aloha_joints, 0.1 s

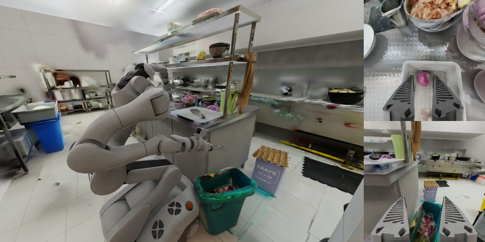R joints -127 2 9 -163 4 -17 5, 346 -264 -74, 94 -1 -35, 0 -100 3, 119. L joints -91 54 151 -69 -90 63 -20, 595 562 43, 36 15 -92, -13 -97 -21, 65. Camera -283 -690 352, 60 72 -34, 77 -64 -1
[-1.595, 0.945, 2.641, -1.204, -1.579, 1.099, -0.343, 0.54, -2.214, 0.043, 0.155, -2.853, 0.078, -0.302, 0.084, 0.99]

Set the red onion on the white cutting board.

[-1.585, 0.952, 2.637, -1.209, -1.591, 1.091, -0.328, 0.54, -2.214, 0.043, 0.155, -2.853, 0.078, -0.302, 0.084, 0.99]
